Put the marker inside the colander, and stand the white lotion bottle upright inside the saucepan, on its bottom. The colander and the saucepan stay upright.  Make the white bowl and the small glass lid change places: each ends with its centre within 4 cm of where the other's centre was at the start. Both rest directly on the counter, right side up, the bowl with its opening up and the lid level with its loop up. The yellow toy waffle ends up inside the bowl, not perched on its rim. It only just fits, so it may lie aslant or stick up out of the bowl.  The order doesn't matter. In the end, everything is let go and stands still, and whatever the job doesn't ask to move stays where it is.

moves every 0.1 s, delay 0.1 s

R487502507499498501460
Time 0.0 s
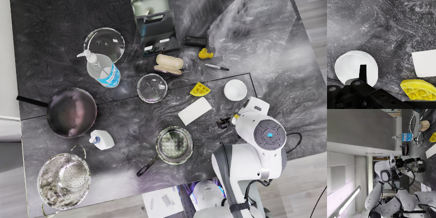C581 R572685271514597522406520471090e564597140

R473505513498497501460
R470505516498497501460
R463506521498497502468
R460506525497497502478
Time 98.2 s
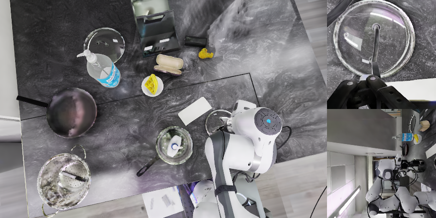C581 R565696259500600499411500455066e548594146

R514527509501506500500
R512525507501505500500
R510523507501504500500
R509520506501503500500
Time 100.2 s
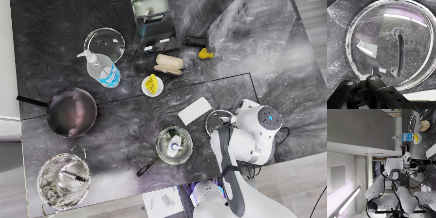C581 R573709263500600500407500464066e551591157

hold
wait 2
R501507500500500499478
R501514500500499499478
R500520501500498500481
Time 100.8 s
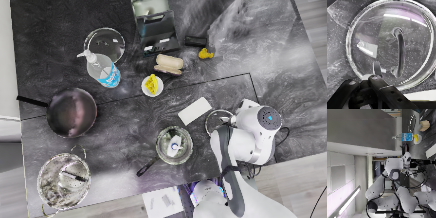C581 R573709263500600500407500464058e552591158

R500523501499498500492
R500522501
R500519502
R500517502
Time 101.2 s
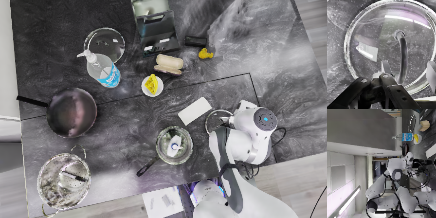C581 R573714263500600500407501463044e552591160

R500515502500498500500
R500514502
R500514502
R500511501
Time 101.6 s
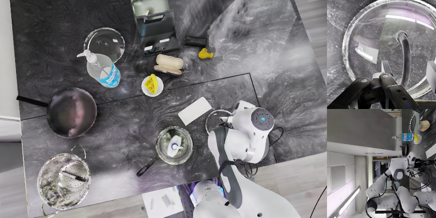C581 R573717264501600501407501463044e553590163

R500508501
R500506501
R500504501
R500504501
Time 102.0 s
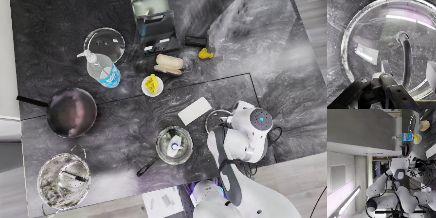C581 R573718264501600500407501463044e554590164

R500504501
R500504501
R500503500
hold
hold
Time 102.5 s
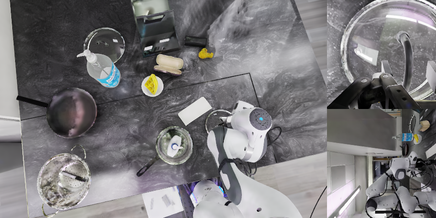C581 R573719264500600500407501463044e554590165

hold
hold
hold
R500499500500499500460
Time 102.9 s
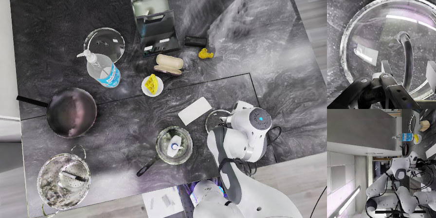C581 R573719264500600500408500462044e554590165

R500499500500500500460
R500499500500500500460
R500499500500500500470
R500499500500500500480
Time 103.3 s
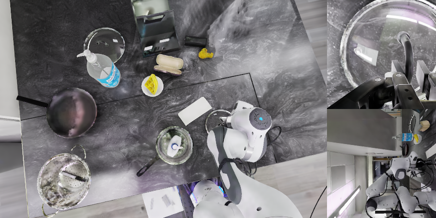C581 R573719264500600500408500461015e554590165

R500499500500500500490
R500499500500500500490
R500499500500500500490
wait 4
R500475500
R500451500
R500452500
